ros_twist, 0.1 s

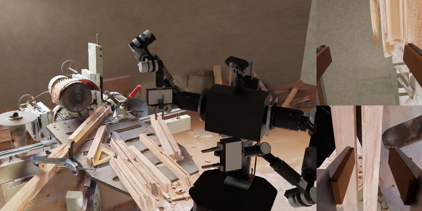R 398 -339 105, 0 -1 -100, 66 -76 0, 30. L 701 48 96, 72 -70 -2, 6 9 -99, 65. Base. Head -35 31. Camera 1922 494 808, -82 -45 -34, -48 88 0

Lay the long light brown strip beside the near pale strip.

right_twist: {linear: {x: 0.002, y: 0.000, z: 0.063}, angular: {x: 0.02, y: 0.01, z: -0.02}}
right_gripper: {position: 0.030}
left_twist: {linear: {x: 0.000, y: 0.000, z: 0.000}, angular: {x: 0.00, y: 0.00, z: 0.00}}
left_gripper: {position: 0.064}
cmd_vel: {linear: {x: 0.000, y: 0.000}, angular: {z: 0.00}}
head: {pan: 0.00, tilt: 0.00}
